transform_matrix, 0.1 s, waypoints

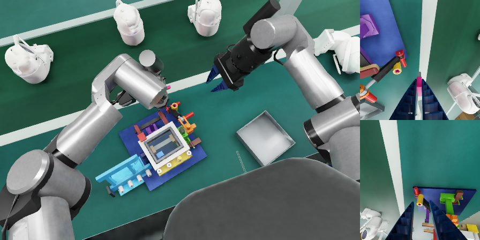R 469 -199 147, 10 45 -89, -97 -16 -19, 28. L 505 -40 152, 30 -22 -93, 95 7 30, 8. Camera 144 23 878, 31 -11 -94, -33 -95 0
right matrix: 0.225 -0.969 0.097 0.469 -0.878 -0.159 0.451 -0.199 -0.422 -0.187 -0.887 0.147; gripper: 0.028
left matrix: 0.002 0.953 0.303 0.505 0.974 0.067 -0.218 -0.040 -0.228 0.296 -0.928 0.152; gripper: 0.008

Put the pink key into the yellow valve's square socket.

right matrix: 0.220 -0.970 0.104 0.468 -0.884 -0.153 0.442 -0.198 -0.412 -0.189 -0.891 0.146
left matrix: -0.083 0.981 0.175 0.493 0.971 0.119 -0.209 -0.047 -0.226 0.153 -0.962 0.132; gripper: 0.000
